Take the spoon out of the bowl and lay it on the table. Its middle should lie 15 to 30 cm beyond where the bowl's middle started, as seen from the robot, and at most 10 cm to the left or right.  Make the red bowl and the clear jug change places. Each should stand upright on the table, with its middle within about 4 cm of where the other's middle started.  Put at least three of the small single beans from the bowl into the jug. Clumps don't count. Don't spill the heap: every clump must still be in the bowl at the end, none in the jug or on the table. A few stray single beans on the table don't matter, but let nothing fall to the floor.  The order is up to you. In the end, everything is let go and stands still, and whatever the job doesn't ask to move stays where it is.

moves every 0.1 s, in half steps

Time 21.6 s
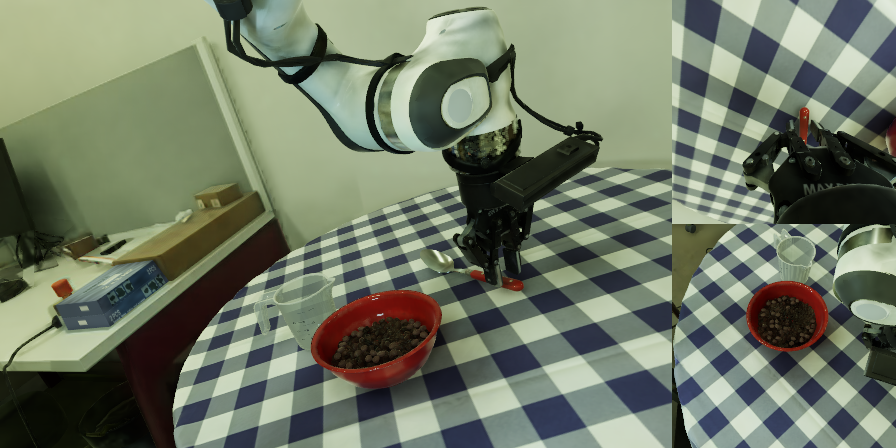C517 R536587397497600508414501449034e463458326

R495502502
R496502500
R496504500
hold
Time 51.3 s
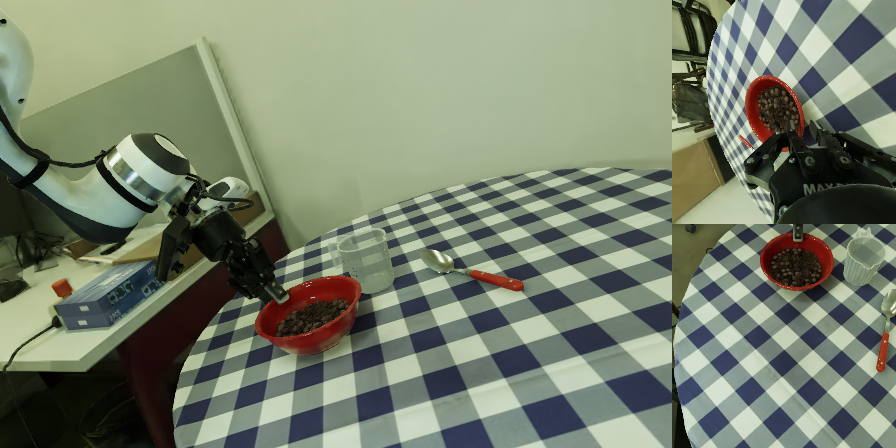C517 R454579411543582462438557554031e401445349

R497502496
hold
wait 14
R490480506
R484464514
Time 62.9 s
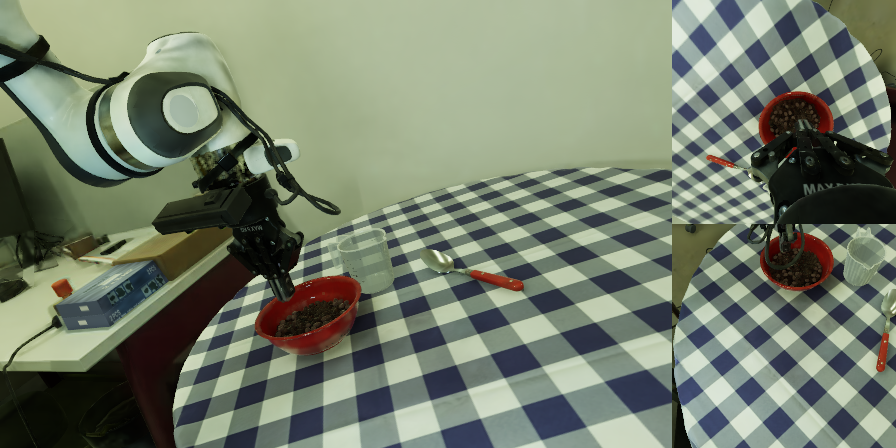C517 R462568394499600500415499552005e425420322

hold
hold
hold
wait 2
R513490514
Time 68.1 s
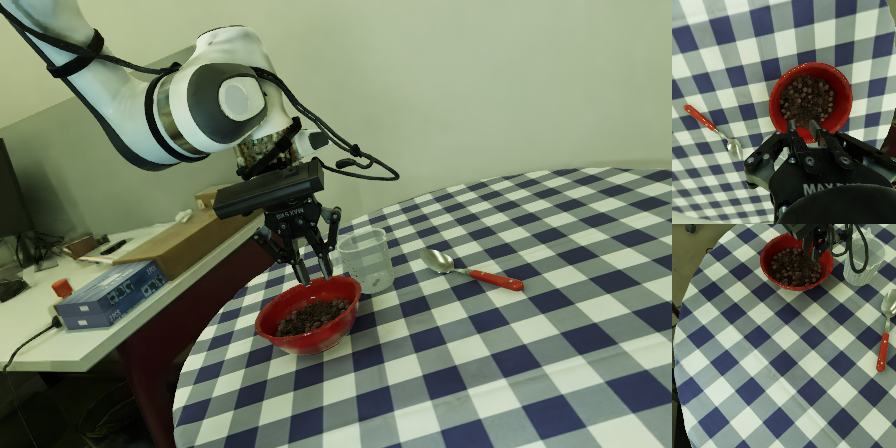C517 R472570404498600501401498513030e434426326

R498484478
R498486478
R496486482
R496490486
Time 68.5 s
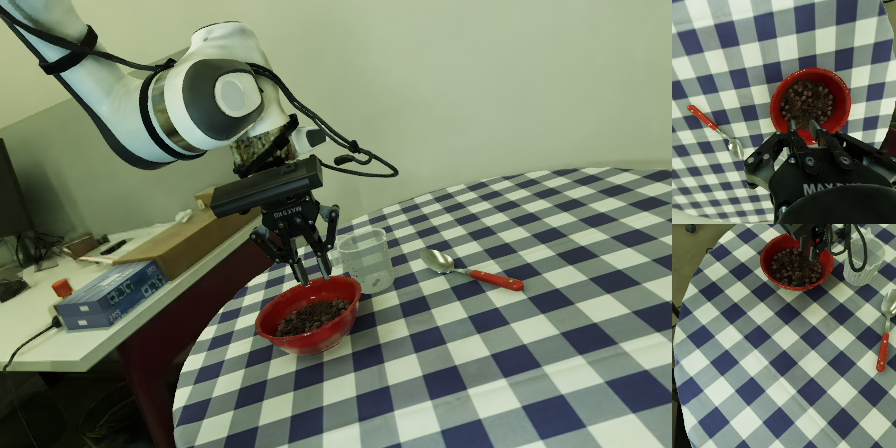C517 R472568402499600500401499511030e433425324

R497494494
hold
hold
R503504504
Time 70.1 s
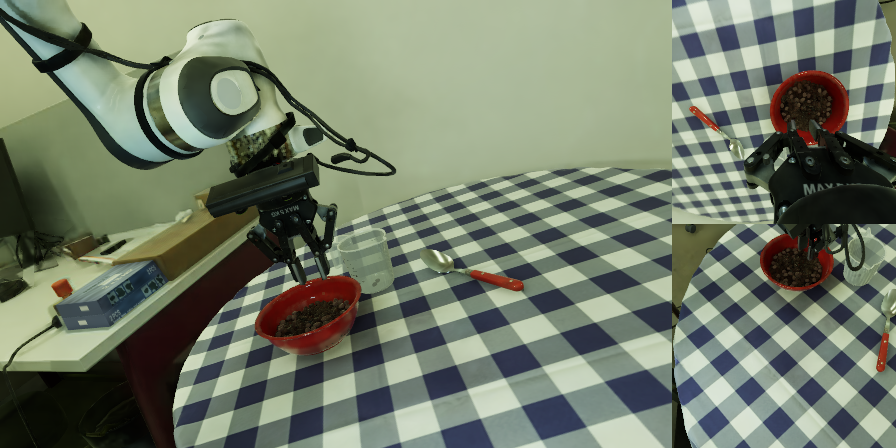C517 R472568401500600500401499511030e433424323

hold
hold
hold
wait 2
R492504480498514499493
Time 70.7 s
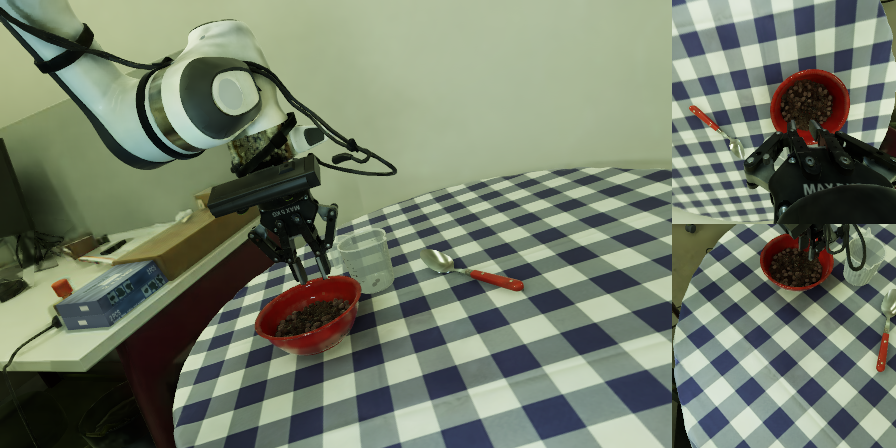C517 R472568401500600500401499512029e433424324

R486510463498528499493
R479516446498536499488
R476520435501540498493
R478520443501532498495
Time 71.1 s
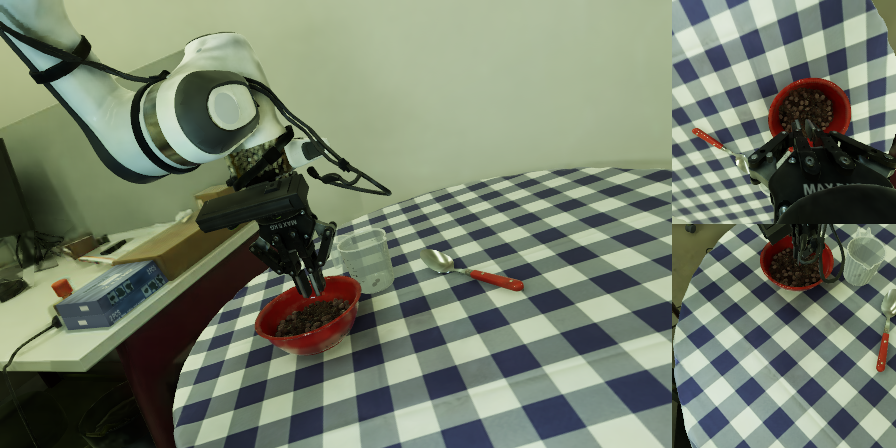C517 R471572396500600499404500528016e433424324

R480516456501524498500
R486516470501514498500
R491518482503508499500
R493526487
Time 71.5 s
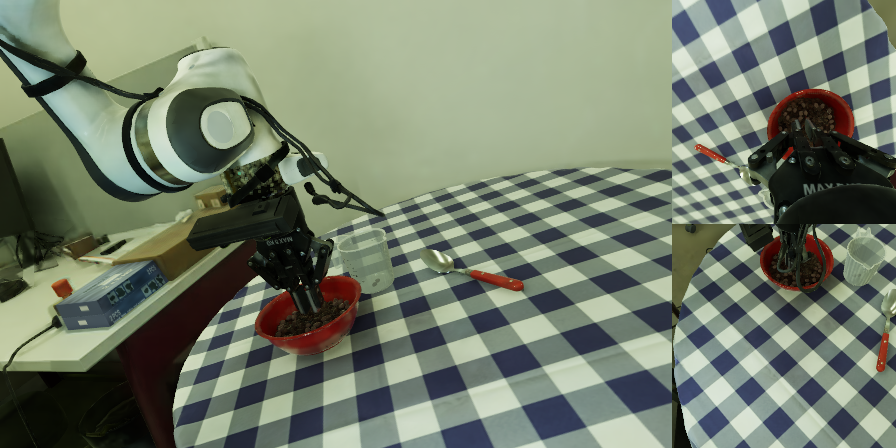C517 R469575393500600500406500535016e433425324

R497532489
R496536491
R498534492
R498522495
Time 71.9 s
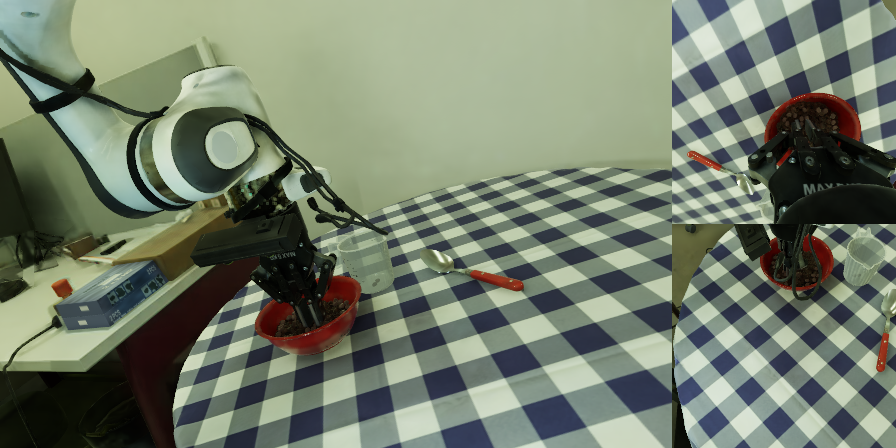C517 R468580392500600500406500535016e434427326

R502512496
R502504496
R502502496
R502502496
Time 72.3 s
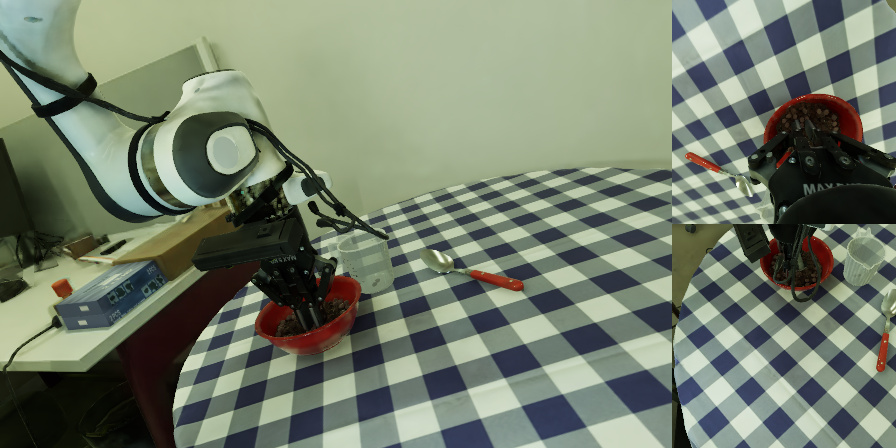C517 R468581392500600500406500535016e434427327

R502502496
hold
hold
hold
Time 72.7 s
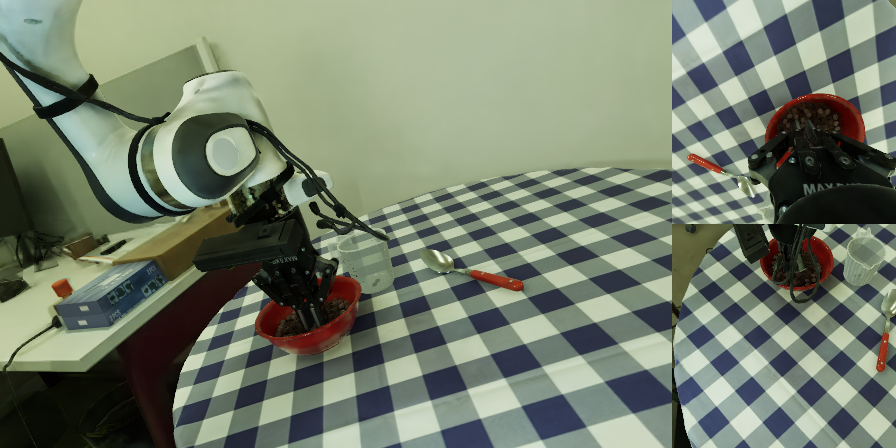C517 R469581392500600500407500537016e434428327

hold
hold
R499500497500498500484
R499500497500498500484
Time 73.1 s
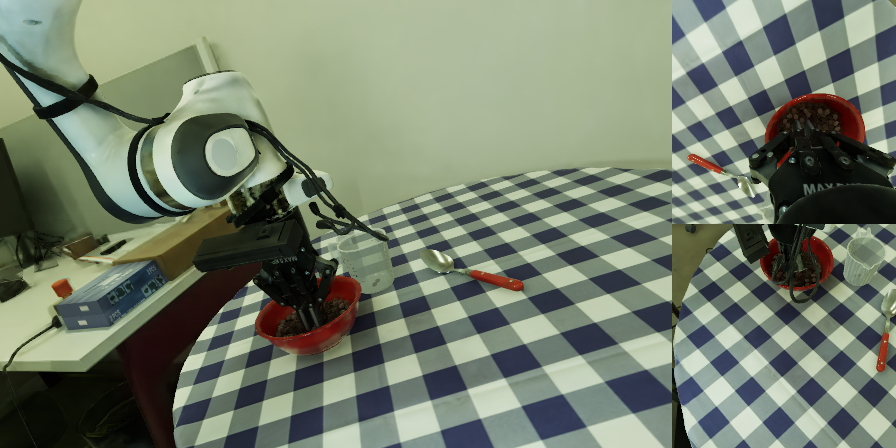C517 R469581392500600501407500537009e433428327

R499500497499498502487
R500500496499498502494
R502500496500500500494
R501500498498500499494
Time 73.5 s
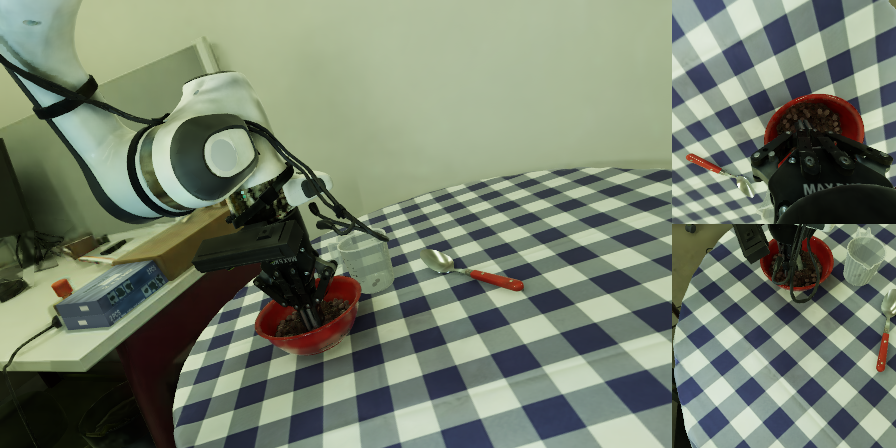C517 R468581392500600501407500536006e433428327

hold
hold
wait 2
R500480500
R500460500
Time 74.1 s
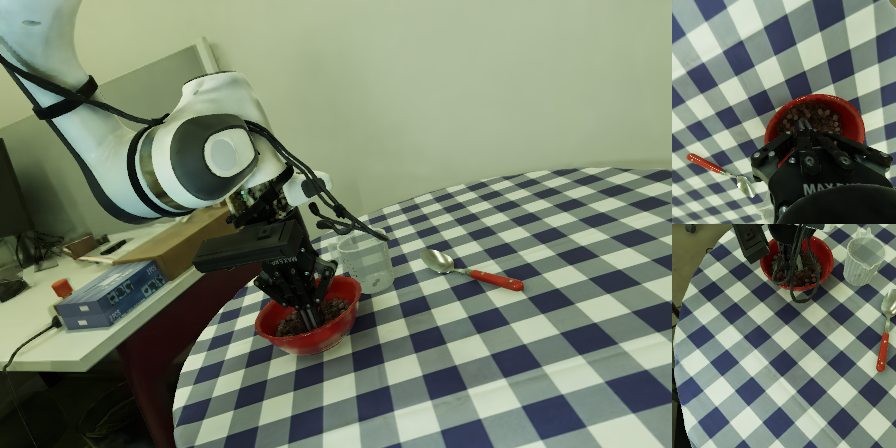C517 R469581392500600500407500536006e433427327

R501438498
R499418497
R497420496
R495430493
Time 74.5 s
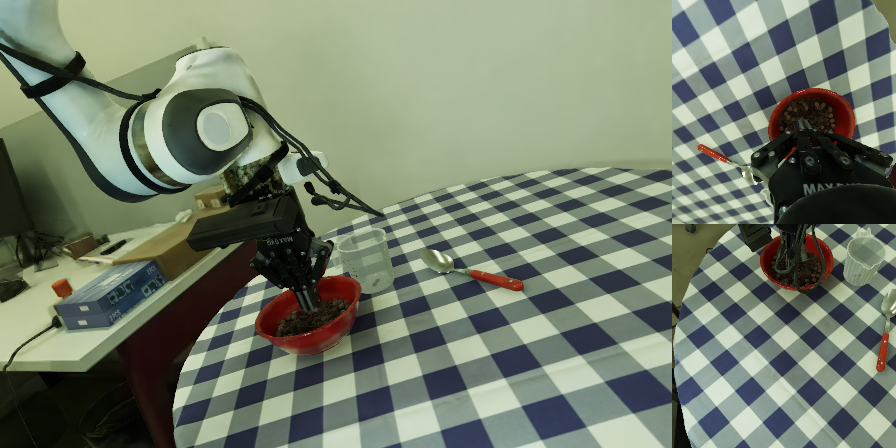C517 R470573393501600501407500536006e431424324

R492452489
R490470488
R492482489
R493486492
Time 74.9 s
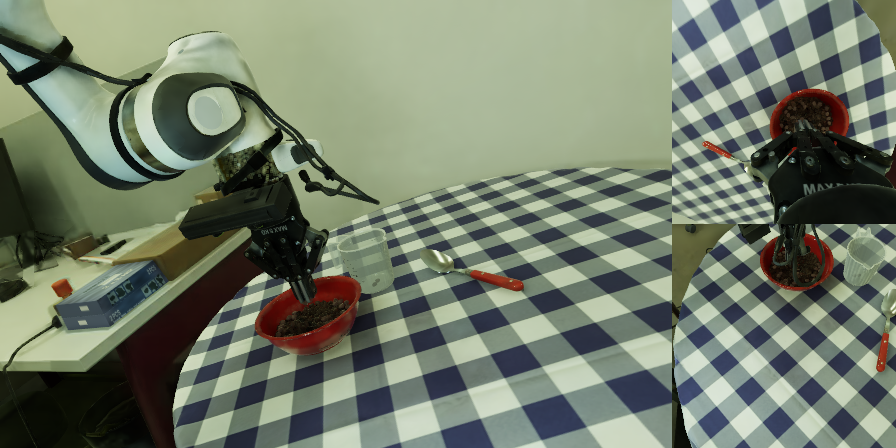C517 R469570393501600501407501536006e430421322

R494486494
R496484495
R496486498
R496492498
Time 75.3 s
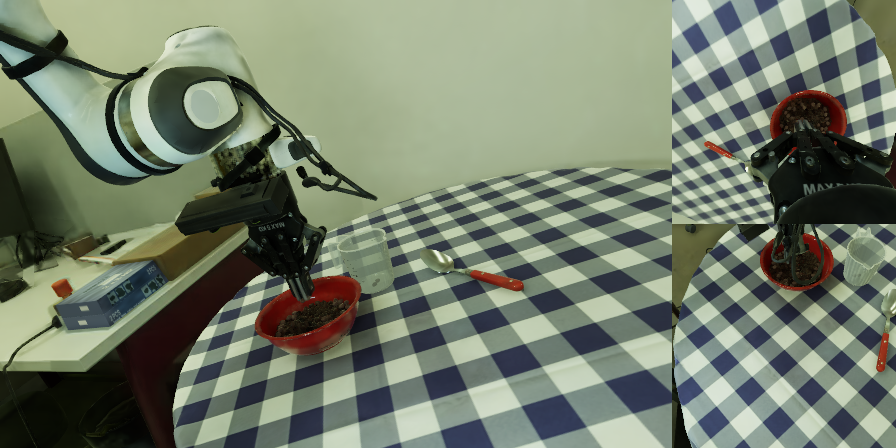C517 R469569392500600500407500536006e429420321

R497496501
R498502499
hold
hold
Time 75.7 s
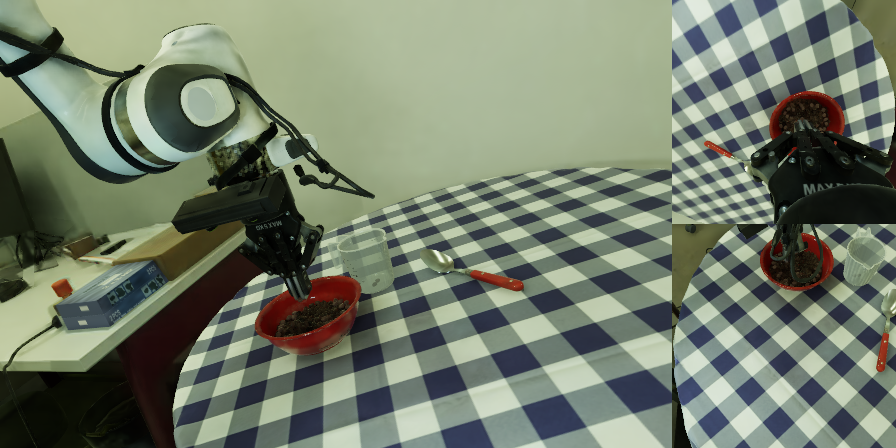C517 R468568391500600500406501535006e429420320

R501502503
R503502504
R503502504
R503502504
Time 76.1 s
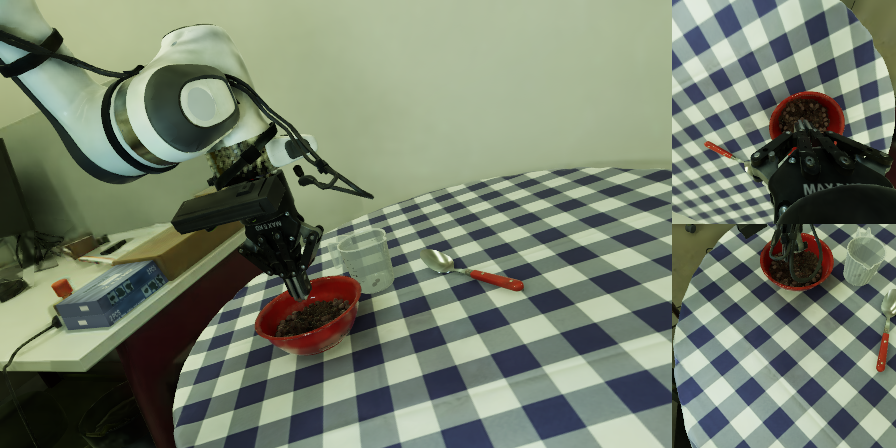C517 R468568391500600500407501536006e429420320

R504502502
R504502502
R504502502
R503502504
R503502504
R503502504
R503502504
R503502504
R501502503
R501502503
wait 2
R511492517
R521482534
R542466565
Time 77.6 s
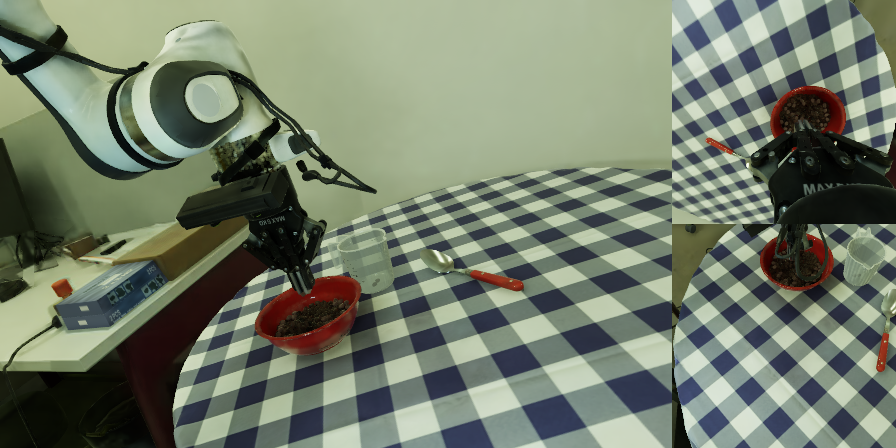C517 R470567395501600501407501536006e430421321

R558456592
R576464617
R586478636
R584498633
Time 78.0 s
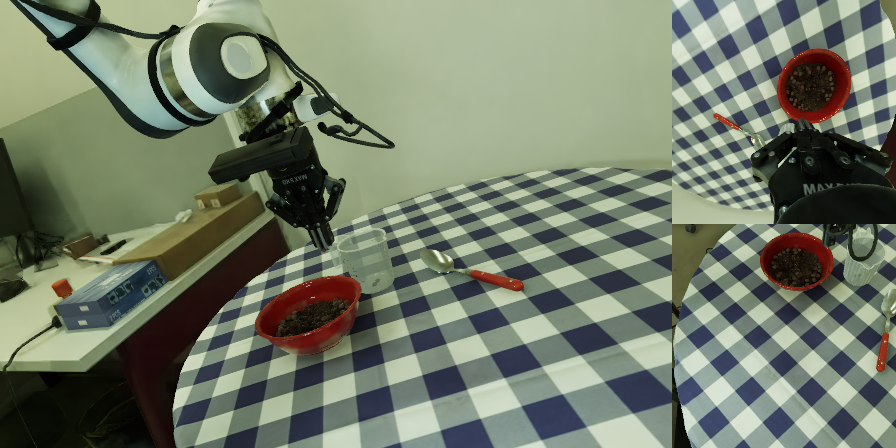C517 R481559410502600501407501537006e433425325

R579514628
R560530600497496505494
R545540578497496505494
R526554550498496504494
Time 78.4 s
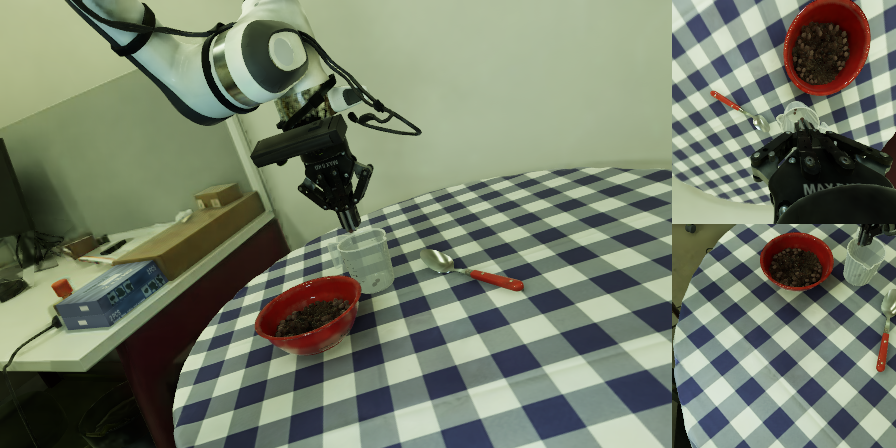C517 R490562424501600501408501538006e438436333

R513564532498496504494
R501570519498494504494
R497572514498494504494
R496560512
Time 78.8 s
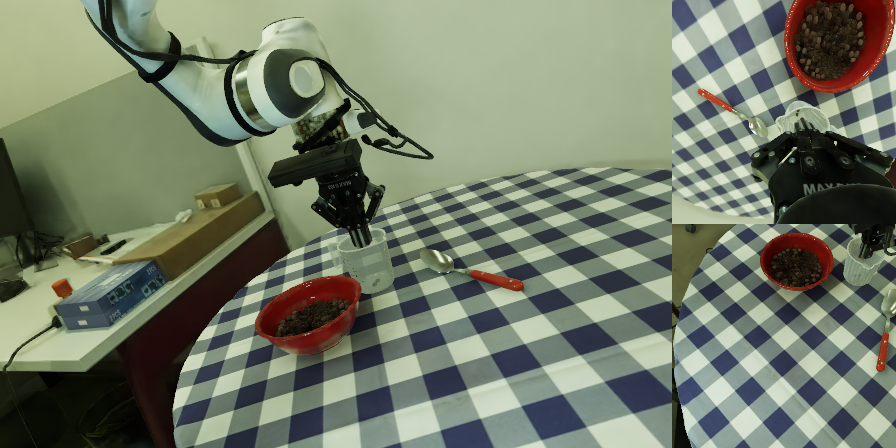C517 R491572425500600499408500538006e441444337

R498548512
R498528512503494499514
R499514511503494499512
R499504511503494499512
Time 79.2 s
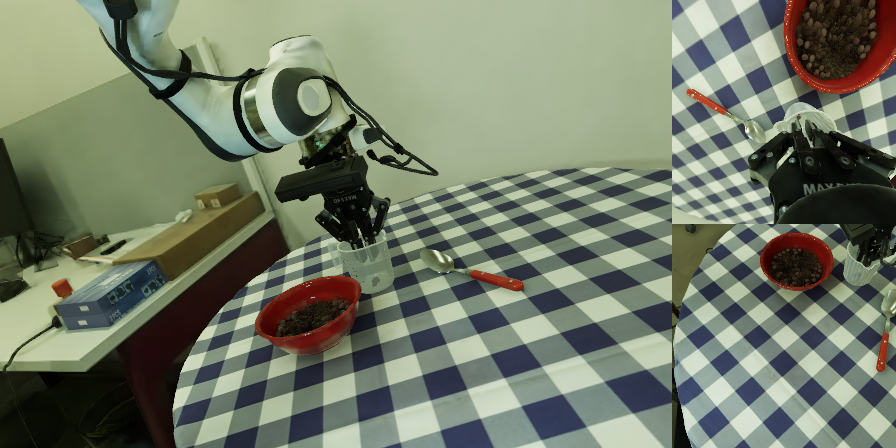C517 R491577426500600499408500538017e442448339

R497500510503494499500
R496500507503494499500
R496500507
R495502504
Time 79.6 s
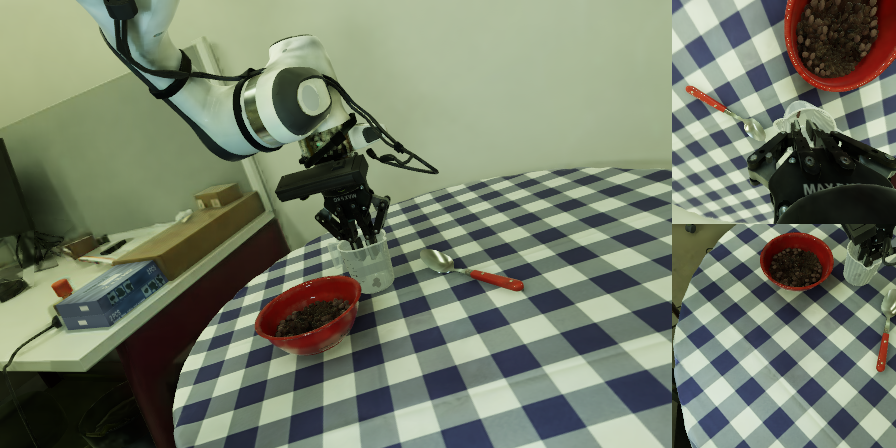C517 R491577427500600500407500537018e442448339

R496502503
R497502501
hold
hold
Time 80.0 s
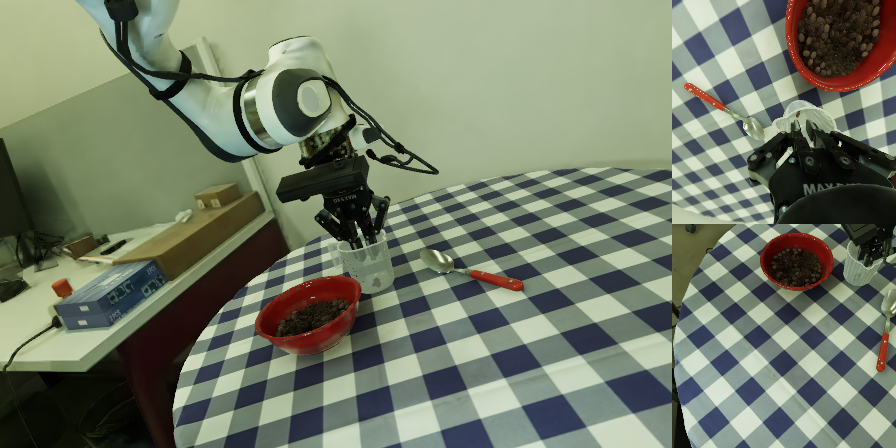C517 R491577427500600500407500536018e442448339

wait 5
R499480497
R499462497
R498426499500498500500
R496394498
R488396498496476503506
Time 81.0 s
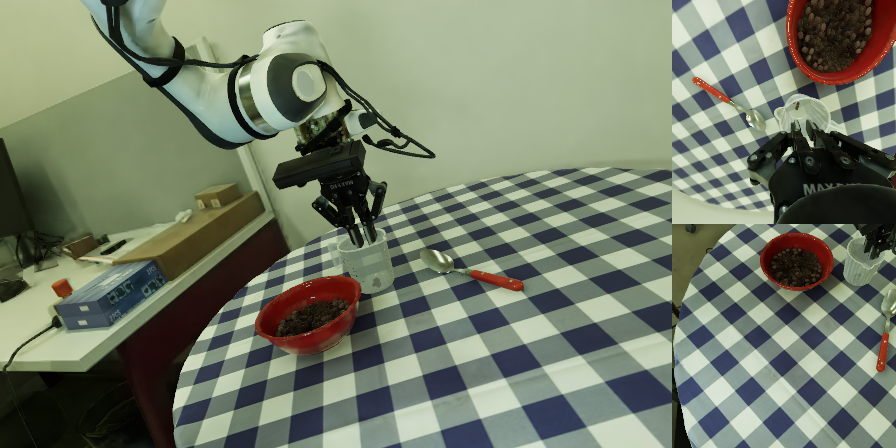C517 R492569429501600502406501534019e441445338

R478412499494456503506
R474442502494444503510
R476466503495442502505
R484480501495448502507
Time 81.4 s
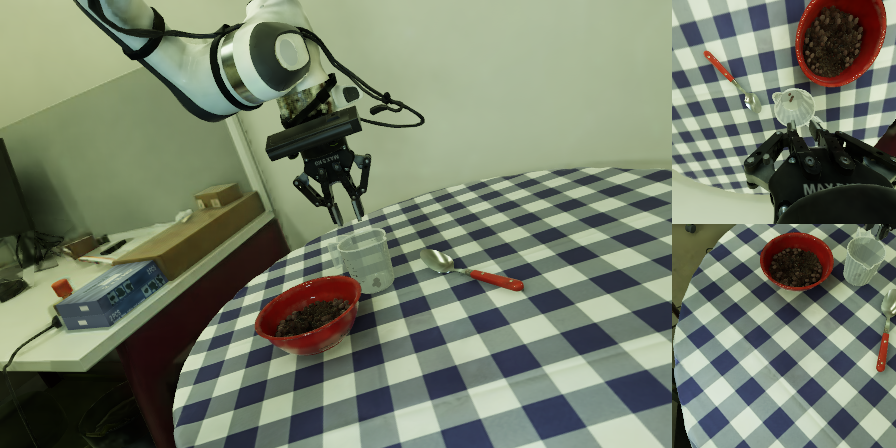C517 R488561432501600502400500509030e439441336

R492484498495454502500
R497484496495466502500
R502484496495474502500
R503486495496484500500
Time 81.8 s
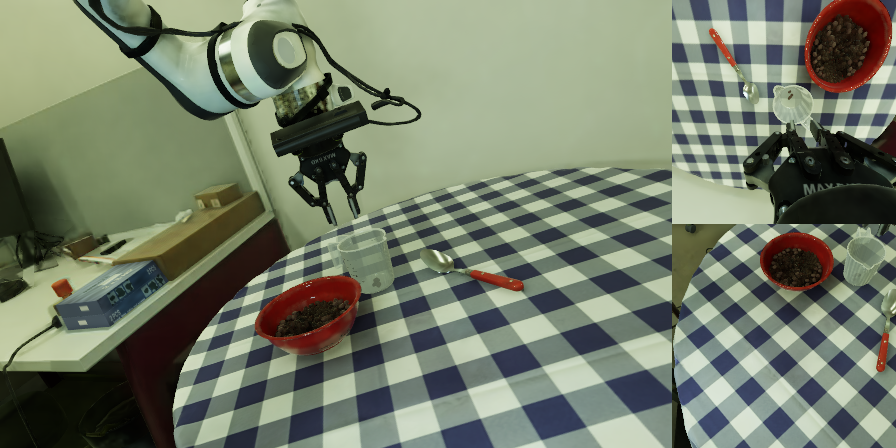C517 R487560433500600502400500493033e440441335

R506490494496490500500
R504490493496496500500
R505492491
R506492492
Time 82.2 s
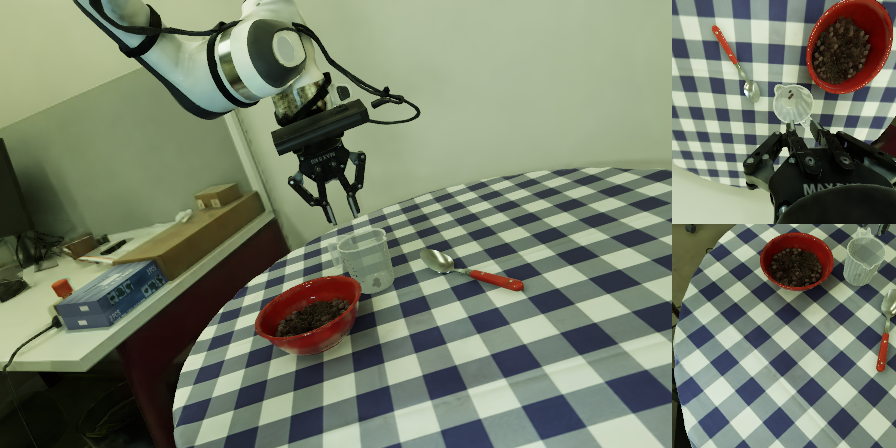C517 R487560433500600501401501489033e440441335

R506492494
R505492496
R501496498
hold
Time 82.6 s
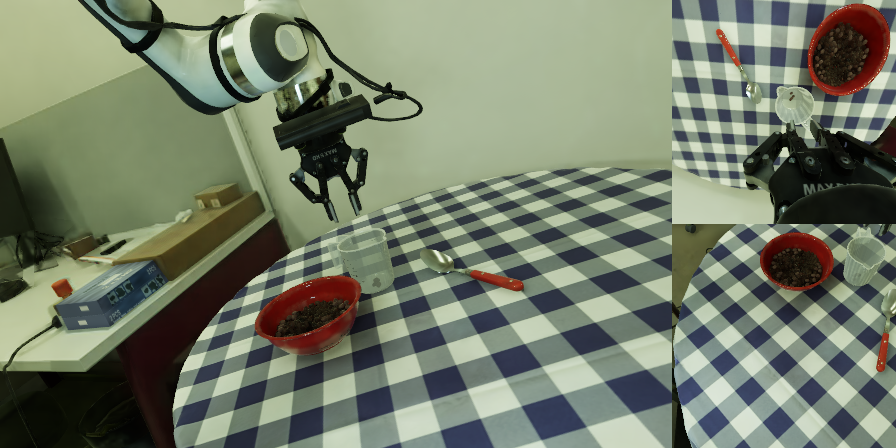C517 R488559432500600500401500489033e441441335

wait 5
R517504493500500504500
R535508489500500509500
R559514483500500513500
R576520484501500519500
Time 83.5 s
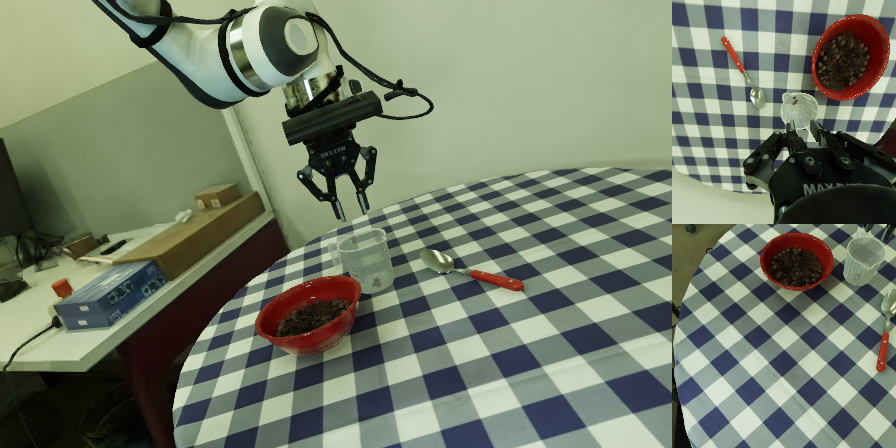C517 R493559429498600498401498490033e443442334

R566530492501498519500
R549536501502498517500
R523546512504498514500
R504550518504498509500
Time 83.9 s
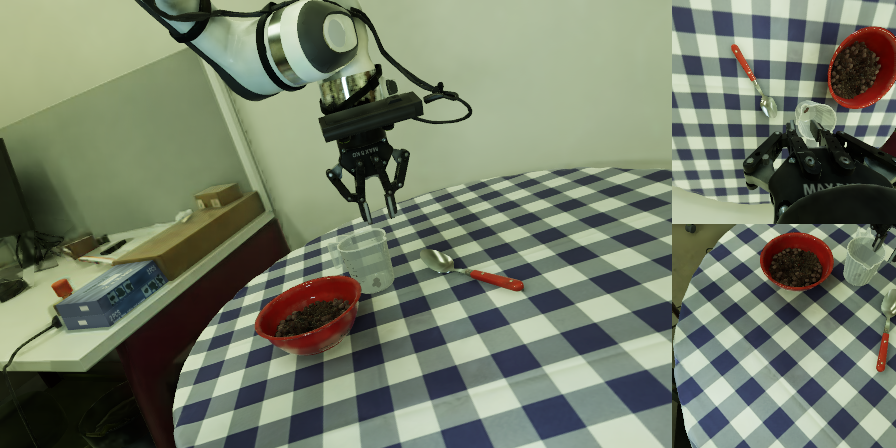C517 R501563425492600497401492490033e449447333

R493554521505498507500
R491556520506498506500
R494550520506498506500
R499544520507498504500
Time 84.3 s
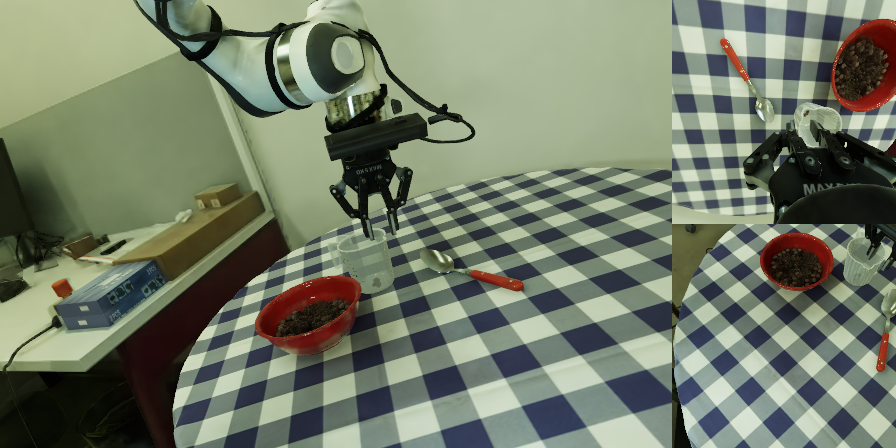C517 R500569425490599496401490490033e450451335

R500532521508498502500
R502520522508498502500
R502512522508498502500
R503508520508498502500
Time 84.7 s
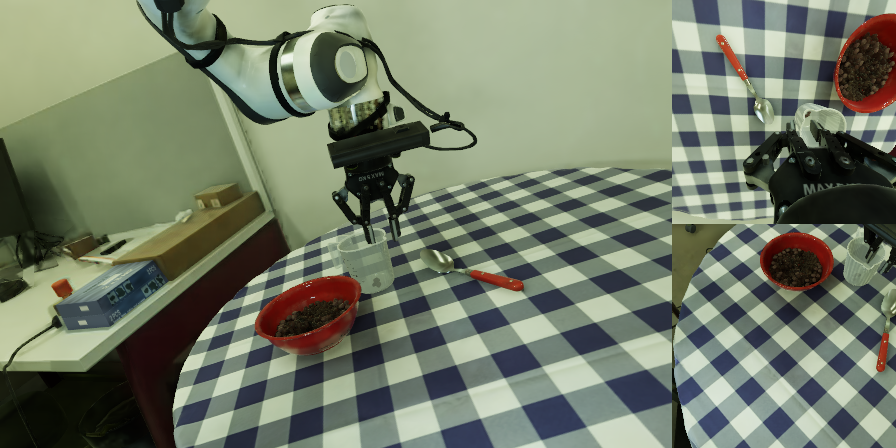C517 R500571426490599496401489490033e451453336

R501508519508498502500
R501510516506498501500
R501510514506498501500
R502508510
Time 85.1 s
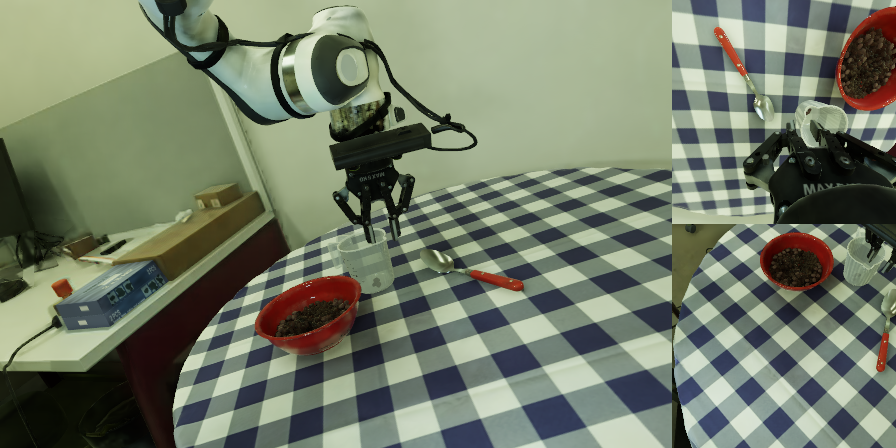C517 R500572427489599498401489489033e451454336

R502506505
hold
hold
hold
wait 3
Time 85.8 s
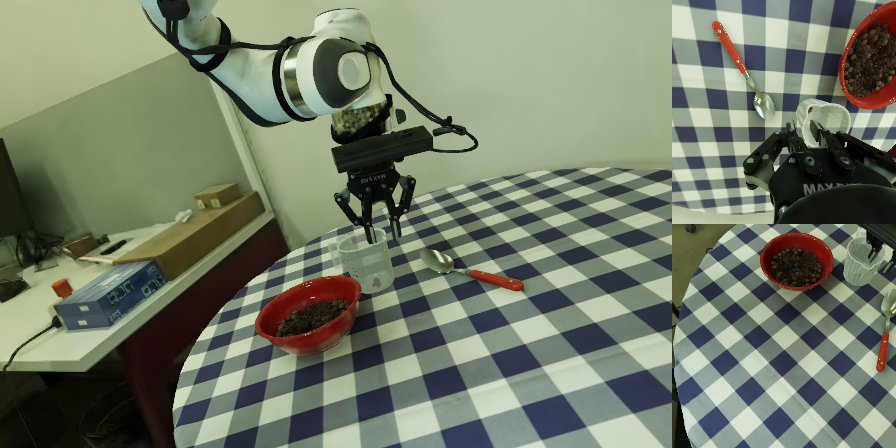C517 R500573428489599499401489489033e451454336

R499498497498500499467
R498498499498500499467
R498498499498500499470
R498498499500500500480
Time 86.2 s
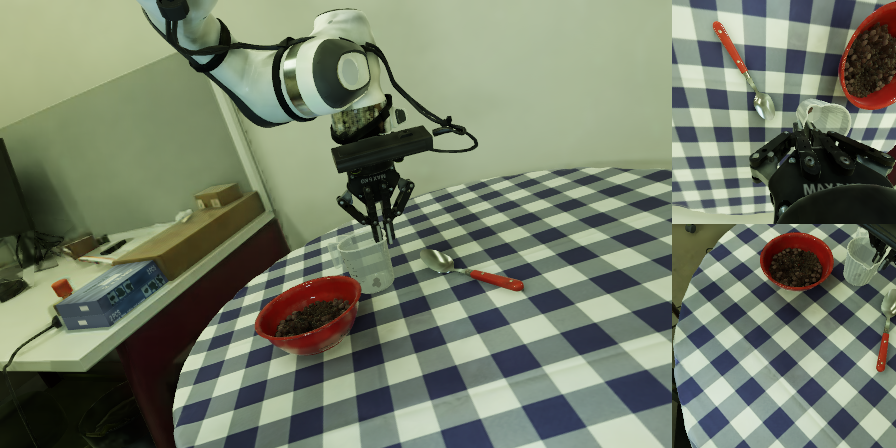C517 R500573428489599499401489489007e451454336

R499498497500500500490
hold
hold
hold
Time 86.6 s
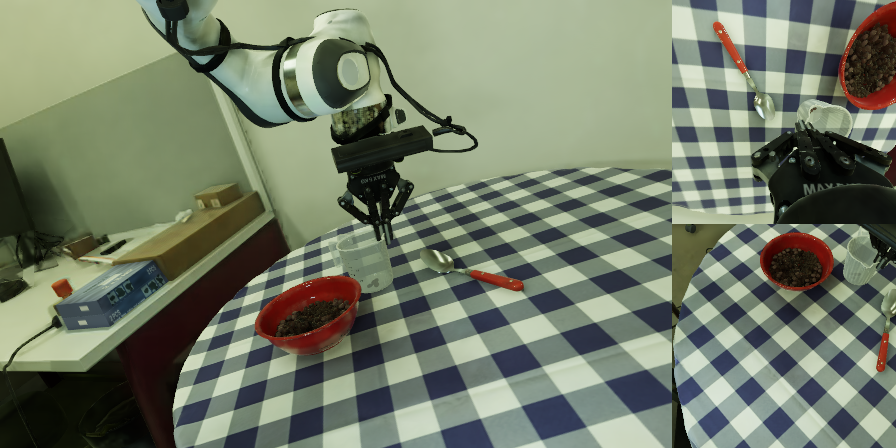C517 R500573428489599499401489489004e451454336

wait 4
R498484499
R498470499
R499456497
R496446495
R493452492
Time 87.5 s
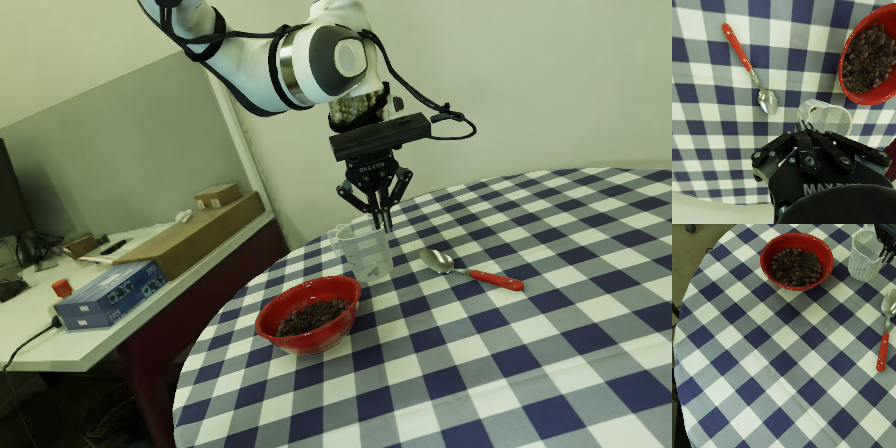C517 R501569429491600500401491489004e450452336

R489462487
R487476486
R487490486
R489496487
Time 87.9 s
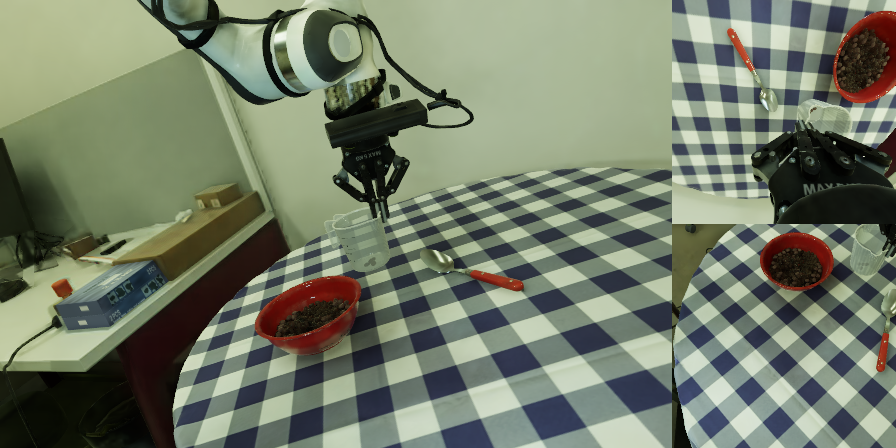C517 R501564429491600501401491488004e450450335

R489498487
R490498488
R490498488
R491496491
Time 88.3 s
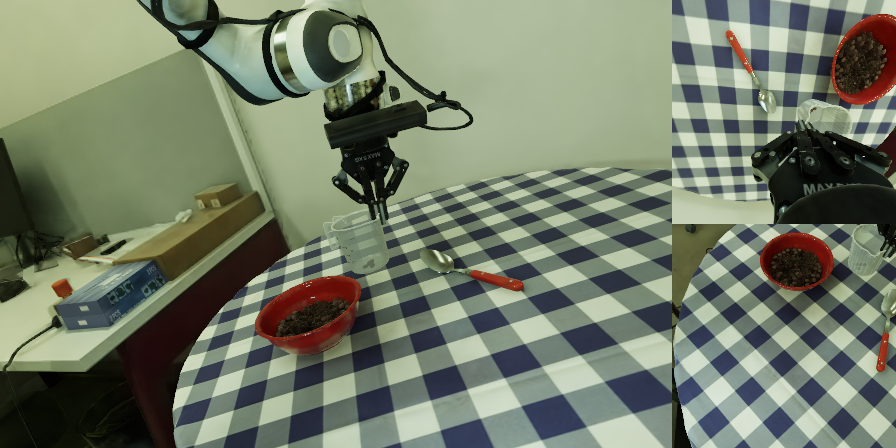C517 R500564428490600499401490488004e450450335

R494496494
R496496495
hold
hold
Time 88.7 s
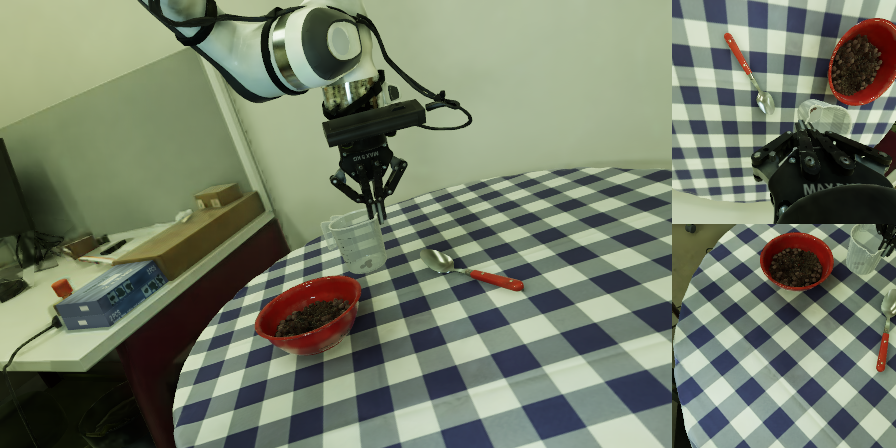C517 R500564428489599499401489489003e450449334

hold
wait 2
R512496486500508500497
R524492467500516500497
R547484428500530500497
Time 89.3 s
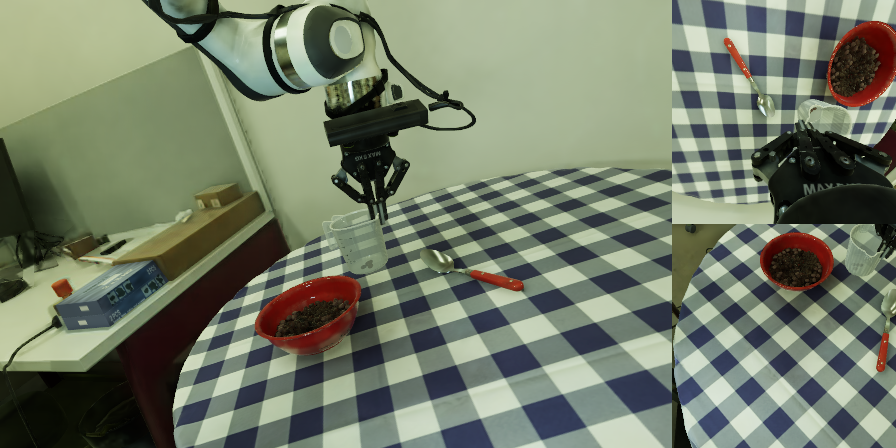C517 R501563425488599499401488492003e450447332

R568474398499542497497
R582468371500554496497
R584462354500560496497
R557468349502564496497
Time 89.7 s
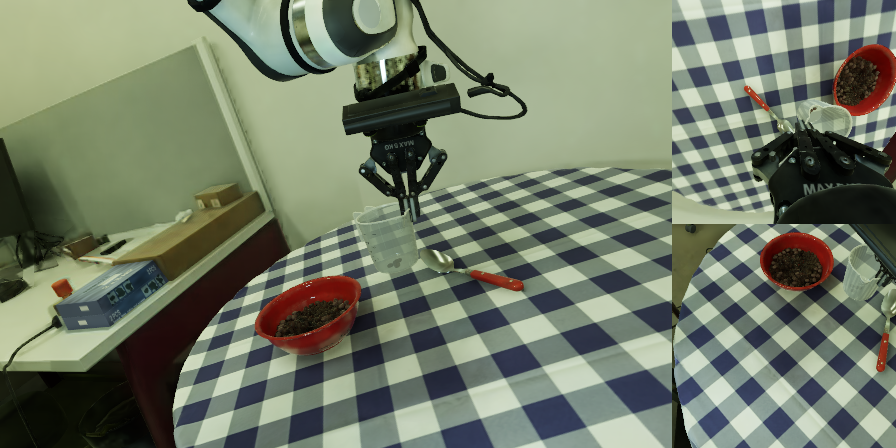C517 R513559407488599501402488517003e452439324

R528474349502564496497
R478486353500566496497
R439494355501566494497
R412500363501562494497
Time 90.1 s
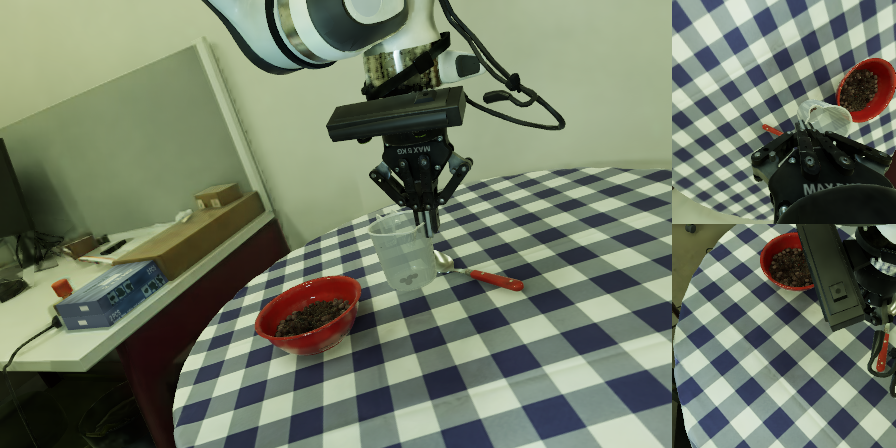C517 R515558388488599504411487544003e450429315

R400500368501560494497
R414504389501550494497
R433508413501540494497
R458518442501528494497
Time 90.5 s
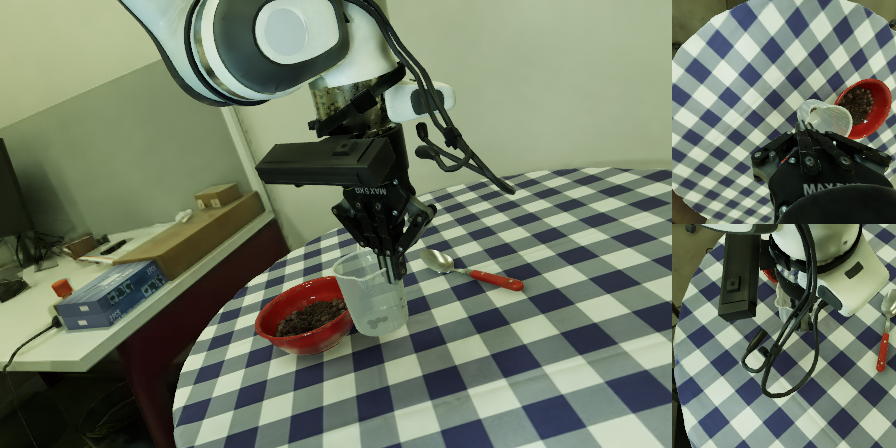C517 R499562368489599506426488566003e441418307

R479526466502520492497
R496540486502514492497
R507550499504510493497
R515548510503506495497
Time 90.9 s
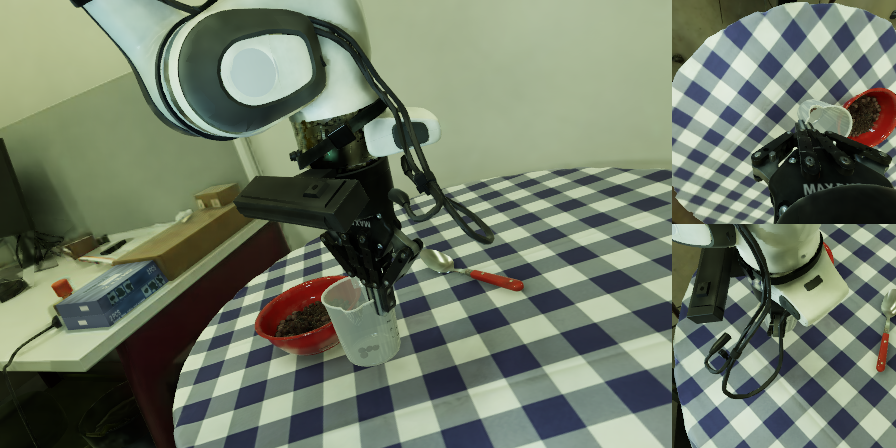C517 R495567363490599507430489571003e440417306

R519546515503504495497
R524534519503502495529
R525520522503502495529
R524510524503502495526
